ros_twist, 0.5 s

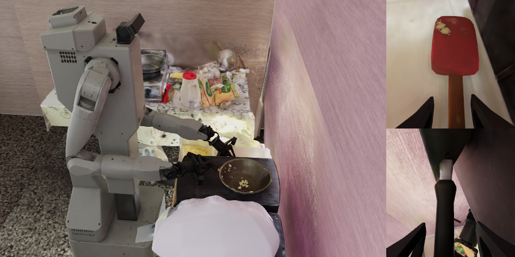R 488 -156 306, 85 49 -17, -25 8 -97, 54. L 619 63 173, 72 -16 -67, -21 -98 0, 40. Camera 528 -1548 1473, -7 82 -56, 100 8 0

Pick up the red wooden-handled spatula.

right_twist: {linear: {x: 0.017, y: 0.008, z: -0.003}, angular: {x: 0.00, y: -0.01, z: 0.00}}
right_gripper: {position: 0.054}
left_twist: {linear: {x: 0.001, y: -0.001, z: -0.014}, angular: {x: 0.00, y: 0.00, z: 0.00}}
left_gripper: {position: 0.039}
